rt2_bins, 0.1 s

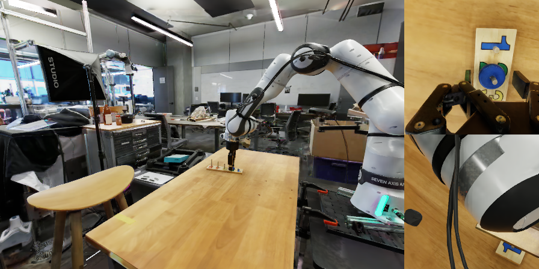R 601 -141 26, 0 0 -100, -21 98 0, 58. Camera 246 804 433, 50 -84 -20, -86 -51 0

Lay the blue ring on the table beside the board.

0 129 128 128 128 128 127 88
